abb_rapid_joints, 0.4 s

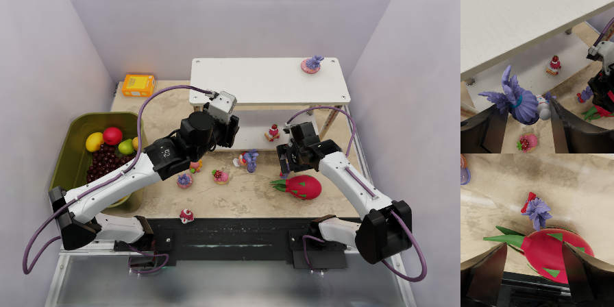R joints 19 69 51 -46 3 7, 238 -226 119, 42 9 -90, 21 -98 0, 68. L joints -57 73 74 -17 -23 -8, 275 4 340, 81 -52 -27, -54 -84 2, 47. Camera -167 9 954, 49 -1 -87, -1 -100 1
T_ROB_R: MoveAbsJ [19.2,68.9,50.7,-46.1,3.1,6.7], vmax, fine, tool0;
T_ROB_R: g_MoveTo 68.4;
T_ROB_L: MoveAbsJ [-56.5,73.3,73.8,-17.2,-23.0,-7.7], vmax, fine, tool0;
T_ROB_L: g_MoveTo 47.4;

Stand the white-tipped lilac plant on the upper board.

T_ROB_R: MoveAbsJ [19.3,71.7,47.3,-39.8,3.1,6.6], vmax, fine, tool0;
T_ROB_R: g_MoveTo 69.5;
T_ROB_L: MoveAbsJ [-42.8,95.2,119.9,-44.5,-3.4,-0.1], vmax, fine, tool0;
T_ROB_L: g_MoveTo 2.4;
